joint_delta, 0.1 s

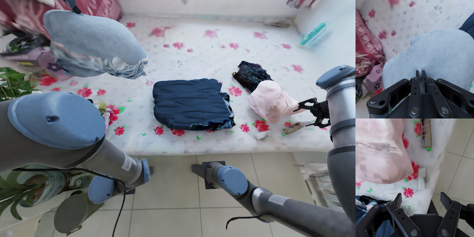R joints -133 -94 -96 -81 90 32, 285 -751 264, 0 0 -100, -97 -24 0, 88. L joints -73 -108 -43 -98 85 58, 675 354 557, 37 2 -93, -62 -74 -27, 9. Camera 91 -26 761, 40 -5 -92, -5 -100 3

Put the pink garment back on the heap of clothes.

R505486596418501505499 L500500500500500500491
